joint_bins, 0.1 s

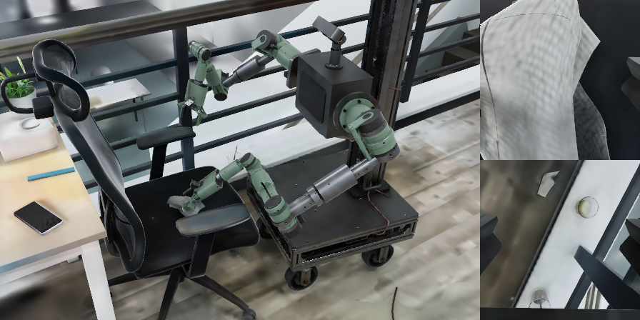R joints 125 -59 -71 -117 44 140 -16, 410 -464 583, 27 -1 -96, 59 -79 17, 75. L joints 28 86 -3 -89 -10 73 -90, 564 -3 492, 71 -28 -65, -37 -93 0, 75. Camera 854 1477 1718, -28 -78 -56, -94 34 0

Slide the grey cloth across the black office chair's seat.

128 128 128 128 128 128 128 255 124 127 124 119 123 137 131 255
